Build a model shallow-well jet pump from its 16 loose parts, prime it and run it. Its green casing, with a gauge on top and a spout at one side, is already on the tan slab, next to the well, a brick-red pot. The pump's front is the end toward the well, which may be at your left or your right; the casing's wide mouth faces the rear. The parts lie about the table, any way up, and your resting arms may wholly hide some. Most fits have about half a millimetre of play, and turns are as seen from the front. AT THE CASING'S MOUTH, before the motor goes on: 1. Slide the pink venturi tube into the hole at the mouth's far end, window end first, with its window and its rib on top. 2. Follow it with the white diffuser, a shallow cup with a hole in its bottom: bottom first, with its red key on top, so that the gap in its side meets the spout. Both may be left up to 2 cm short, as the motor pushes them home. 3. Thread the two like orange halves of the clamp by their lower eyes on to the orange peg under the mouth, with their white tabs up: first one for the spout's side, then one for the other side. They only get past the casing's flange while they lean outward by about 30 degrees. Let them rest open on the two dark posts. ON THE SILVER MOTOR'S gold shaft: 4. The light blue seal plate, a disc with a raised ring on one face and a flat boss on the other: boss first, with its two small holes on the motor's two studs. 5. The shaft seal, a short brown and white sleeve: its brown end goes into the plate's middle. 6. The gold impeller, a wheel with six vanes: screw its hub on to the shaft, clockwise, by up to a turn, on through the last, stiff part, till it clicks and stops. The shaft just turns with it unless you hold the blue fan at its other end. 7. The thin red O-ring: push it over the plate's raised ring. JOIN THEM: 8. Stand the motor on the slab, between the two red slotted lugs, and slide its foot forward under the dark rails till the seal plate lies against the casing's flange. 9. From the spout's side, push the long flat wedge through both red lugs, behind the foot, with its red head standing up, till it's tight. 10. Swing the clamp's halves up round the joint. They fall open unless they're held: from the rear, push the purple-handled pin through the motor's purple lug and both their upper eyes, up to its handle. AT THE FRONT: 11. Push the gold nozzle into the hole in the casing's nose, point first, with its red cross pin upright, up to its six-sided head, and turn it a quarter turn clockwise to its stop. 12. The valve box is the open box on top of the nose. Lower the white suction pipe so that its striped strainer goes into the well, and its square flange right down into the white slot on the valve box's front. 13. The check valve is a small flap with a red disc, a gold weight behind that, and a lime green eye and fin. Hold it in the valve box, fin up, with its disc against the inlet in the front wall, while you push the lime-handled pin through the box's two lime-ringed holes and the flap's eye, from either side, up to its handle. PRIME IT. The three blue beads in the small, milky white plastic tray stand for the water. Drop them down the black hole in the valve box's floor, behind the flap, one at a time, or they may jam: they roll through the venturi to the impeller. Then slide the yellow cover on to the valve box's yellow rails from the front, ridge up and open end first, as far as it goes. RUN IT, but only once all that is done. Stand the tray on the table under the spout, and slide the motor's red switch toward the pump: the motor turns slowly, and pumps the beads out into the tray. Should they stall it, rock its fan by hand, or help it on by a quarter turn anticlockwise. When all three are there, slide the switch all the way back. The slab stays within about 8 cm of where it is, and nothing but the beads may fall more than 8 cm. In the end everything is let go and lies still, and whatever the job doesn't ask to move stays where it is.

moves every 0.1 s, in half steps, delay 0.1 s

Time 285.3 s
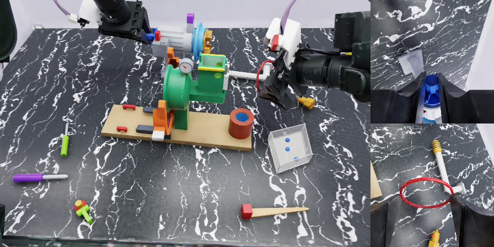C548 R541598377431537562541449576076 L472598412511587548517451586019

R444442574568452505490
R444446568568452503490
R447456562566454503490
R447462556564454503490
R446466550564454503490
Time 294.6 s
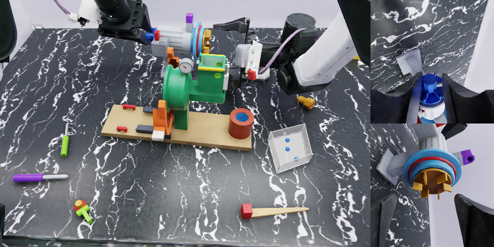C548 R514596402402499520508407535090 L472597413511586550516449585033

R515482493 L497506492
R514476499 L497506490
R512472503506502500500 L497506492
R508476503506502500500 L497492482
R502488500 L496482476
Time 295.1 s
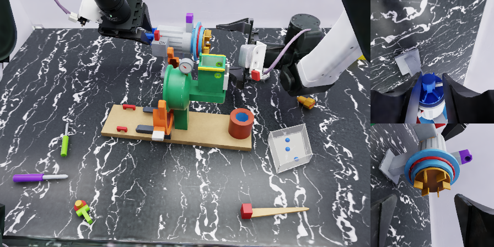C548 R516594401402498520509406534090 L472597413511586550516449585033

L496472472
R498512500 L498476476
R498512500 L500484476
R498510500 L500496476494500502500
R498510500 L502502476492502501500
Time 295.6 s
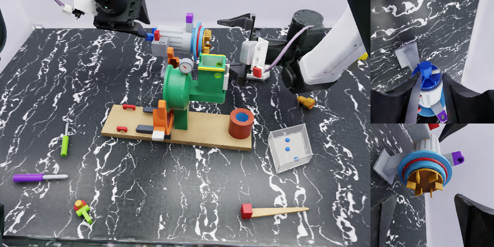C548 R516593401402497520509406533090 L471591411511586551516448584033

R498510500 L502498476492502501500
R498510500 L504496476494502502500
R498510500 L504492476
R498510500 L504492480
R498510500 L505496482
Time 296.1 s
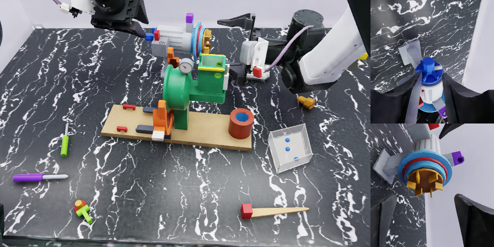C548 R516593401402497520509406533090 L471588409511586550516449585033

R498510500 L505504484
R498510500 L507512487494502502500
R500508500 L507512487494502502500
R500508500 L507512487494502502500
R500508500 L507510489
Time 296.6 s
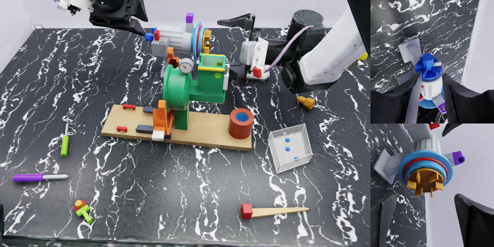C548 R516593401402498520509406533090 L471588408511586549516450585033

R500506500 L503510492
R500506500 L500508496
R500506500 L498506500
R500506500 L498506500
R500504500 L498506500
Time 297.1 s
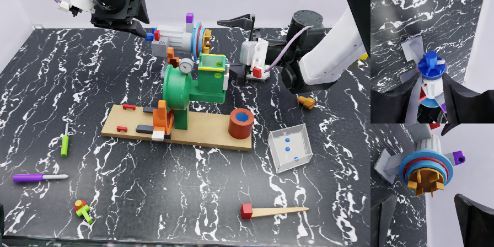C548 R516594401402498521509406533090 L472588407511587548517451585033

L498506500
L498506502
L498504502
L498504502
L498504502
L498504502
L498504500
L498504500
L500472500511502491508
L498440500523504484508
L502408500536508477514
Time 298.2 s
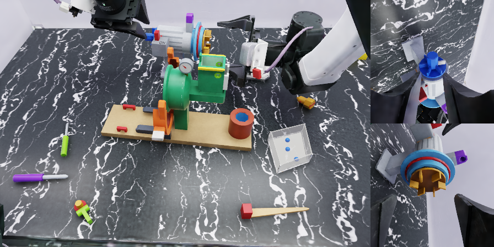C548 R516594401402498521509406534090 L472590405512587547517451586040

L505368508551510470509
L509350519559514469514
L513356517561518469509
L517372515559520471514
L517384513556522472509
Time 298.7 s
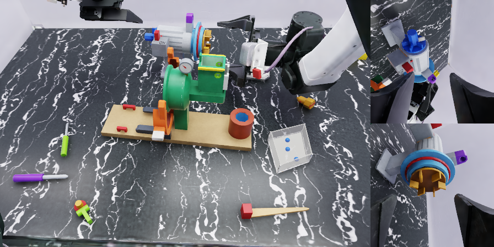C548 R516594401402498521509406534090 L472571404528570566510430571058

L517392511558524475514
L517392511560524477509
L515404507562528479512
L517414507562530479507
L518452505558532480507
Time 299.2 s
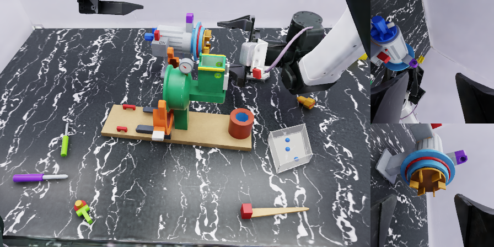C548 R516594401402498521509406534090 L474561405545548575506414551077

L518486503551532484500
L516516501539528489500
L516534505531526492500
L515552511522522496500
L511574511512518497500
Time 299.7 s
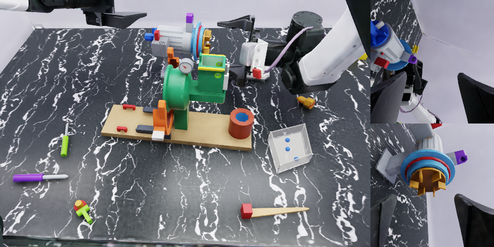C548 R516594401402498521509406534090 L475567404558533574505408538079

L509584509504514498500
L508578507502512500500
L505550508506510500500
L503542508508508501500
L503538508508508501500
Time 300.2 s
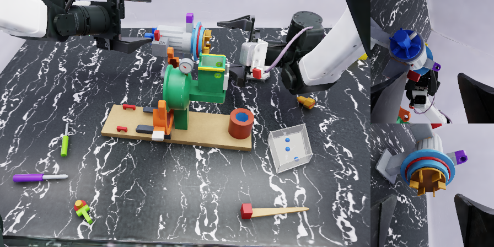C548 R516594401402498521509406534090 L476582404562537570506410542079

L502540506506506500500
L502542506504506502500
L502538504504506502500
L502528506506506500500
L502526504506506500500
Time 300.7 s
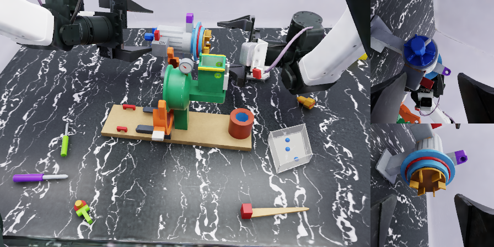C548 R516594401402498521509406534090 L477588405562538568507411544079

L500526504506506500500
L500526504506506500500
L500526504506506502500
L500522504506504502500
L502516502506504500500
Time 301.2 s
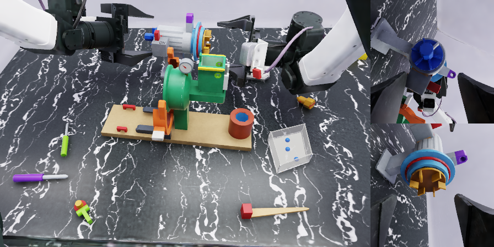C548 R516594401402498521509406534090 L477591405563539567507411545079

L500510502506504500500
L500510504506504500500
L502510504506504500500
L502510504506504500500
L500508502506504500500
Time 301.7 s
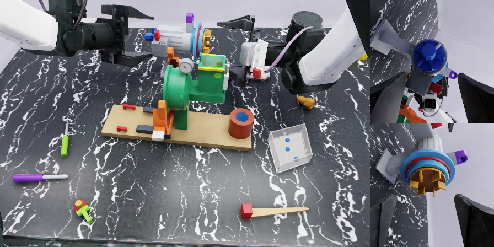C548 R516594401402498521509406534090 L477592405563539567507411545079

L500504502506502500500
hold
hold
hold
hold
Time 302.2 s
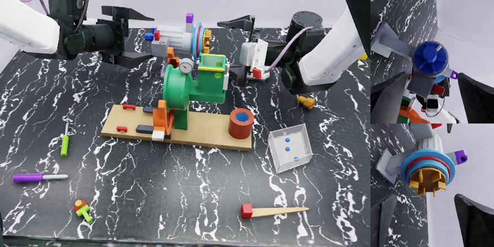C548 R516594401402498521509406534090 L477592405564537567508409542079

L500504498
L500504498
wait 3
L511506507
L521510514498502500500
L527512518
L524500522
L526484524
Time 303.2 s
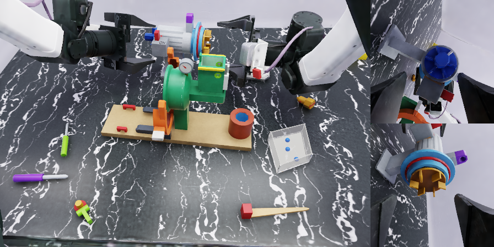C548 R516594401402498521509406534090 L478598406564540565509411545079

L524476526506500498500
L524480526
L524486526
L524490524
L524490522
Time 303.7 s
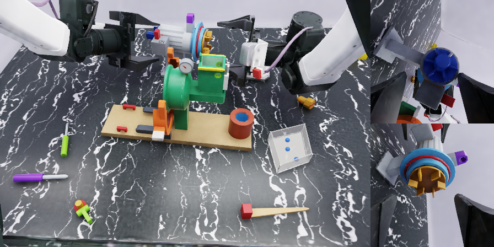C548 R516594401402498521509406534090 L480597408565538566509410543079

L521490518
L517490515
L515490511
L515490511
L513492511
L513492511
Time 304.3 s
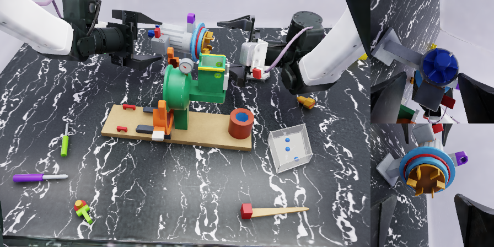C548 R516594401402498521509406534090 L481597410565537566509410543079

L511492509
L504492506
L496494506
L494494506
L494494504
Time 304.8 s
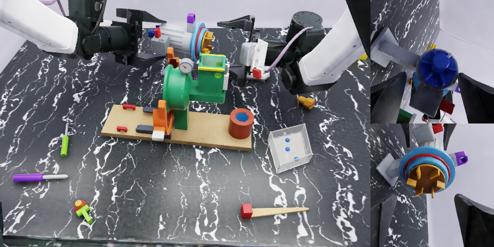C548 R516594401402498521509406534090 L483596410565538566509410543079

L494494504
L496494502
L498494502
L500494500
L500494500
L500496500
L500496500
L500496500
L500496500
L500496500
L500496500
L500496500
L500496500502500500460
L500496500502500500460
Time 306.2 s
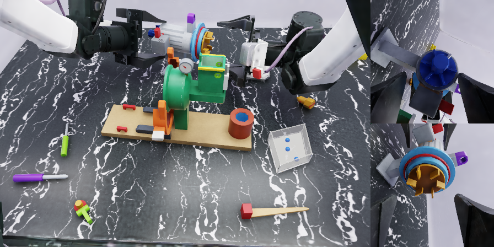C548 R516594401402498521509406534090 L483596411565537566508410543070

L500500498500500502460
L499510492496500502460
L499510492496500502460
L499510492496500502460
L499498492
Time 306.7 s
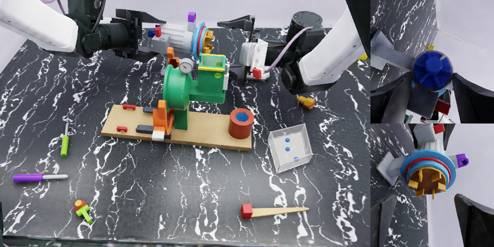C548 R516594401402498521509406534090 L483595411565536567508409541062

L499484492
L499472492
L498460494
L500462496
L502464500
L502464502
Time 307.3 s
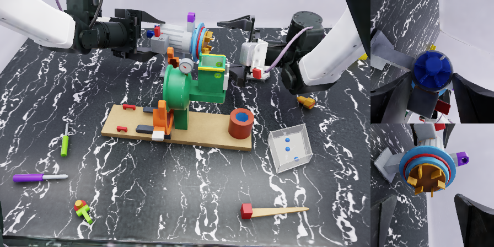C548 R516594401402498521509406534090 L482594410564540566509411545062

L502464504506500496490
L502464504506500496490
L504464504506502496490
L504464504506502496490
L504464506508502497490
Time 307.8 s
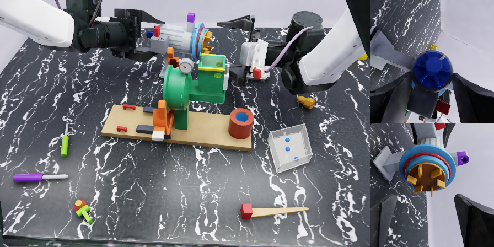C548 R516594401402498521509406534090 L482594410564541565510412546062

L504466506508502497490
L504466506510502497490
L503466508510502497490
L503468508512502495490
L503468508512500495490
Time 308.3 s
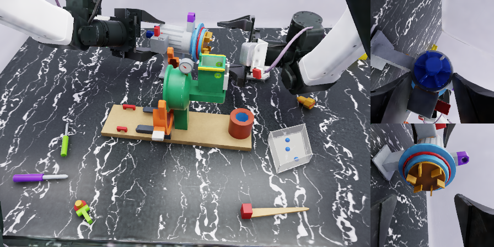C548 R516594401402498521509406534090 L482594409563543565510413547062

L505468508512500495490
L506468506510502495490
L503470508510500495490
L501470508510500495490
L504470506510500495490
L504472506510500497490
L504476504508500497490
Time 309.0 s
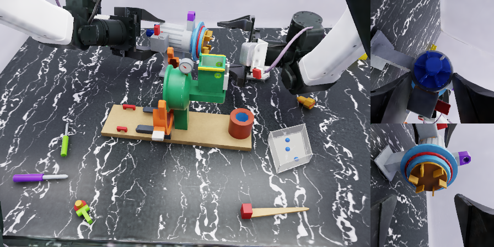C548 R516594401402498521509406534090 L482593410564540566510411545062

L502484502
L500492502
hold
L500506498
L502506498
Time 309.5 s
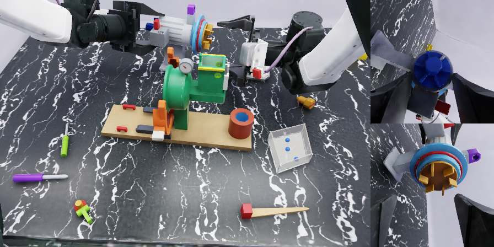C548 R516594401402498521509406534090 L483590411564537567509410542062

L502506498
L500506498
L500506500
L500506500
L500506498
L500506498
L486518499502496498490
L474528500504492494490
L460532499506490494490
L446538496506488494490
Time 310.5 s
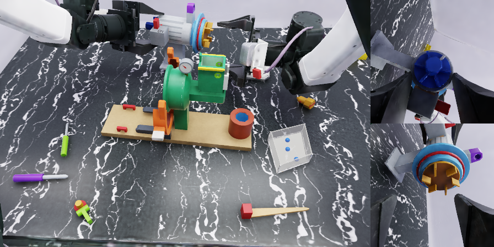C548 R516594401402498521509406534090 L481589411564534569506408540062

L438538495502490496490
L438530493502492498490
L442520491
L447516486500498500490
L449514480
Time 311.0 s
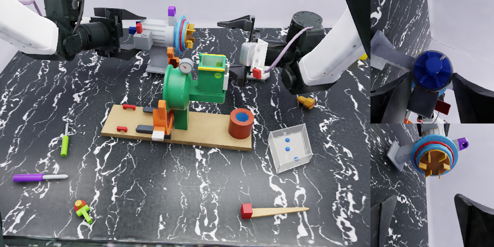C548 R516594401402498521509406534090 L469592412559533574502408540062

L450514474500500502490
L452512470
L456512468
L468514471
L476516470
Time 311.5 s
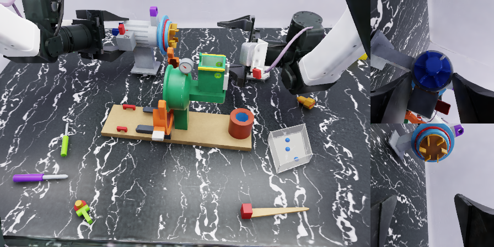C548 R516594401402498521509406534090 L460592411557533575500408540062

L482518471502504504490
L486520469
L486520471
L484518473
L488524477
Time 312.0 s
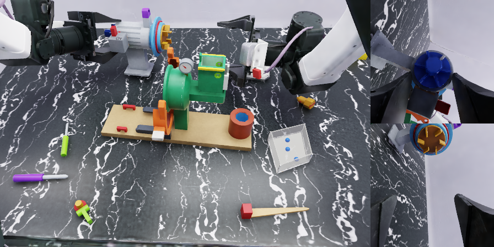C548 R516594401402498521509406534090 L456592409557532576500408539062

L492530477
L500530480
L502530478
L504532478
L502532478496504502490
